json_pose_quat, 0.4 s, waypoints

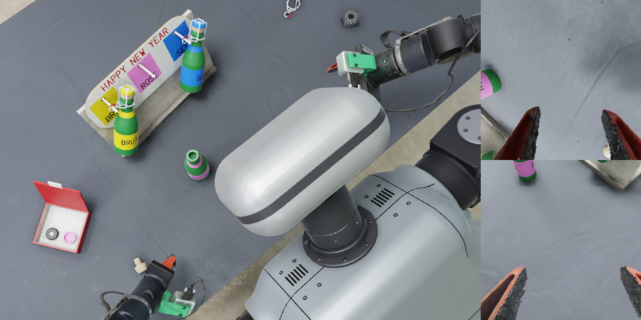R 243 -270 197, 41 58 -70, 81 -59 -1, 68. L 198 237 68, 24 -50 -83, -29 78 -55, 45. Camera 90 121 1064, 18 -15 -97, -64 -76 0
{"right": {"position": [0.243, -0.270, 0.197], "rotation": [0.178, -0.823, -0.418, -0.341], "gripper": 0.068}, "left": {"position": [0.198, 0.237, 0.068], "rotation": [0.077, -0.176, 0.941, -0.280], "gripper": 0.045}}

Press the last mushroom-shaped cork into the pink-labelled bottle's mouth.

{"right": {"rotation": [0.178, -0.823, -0.417, -0.341]}, "left": {"position": [0.197, 0.267, 0.057], "rotation": [0.219, -0.059, 0.964, -0.142], "gripper": 0.044}}
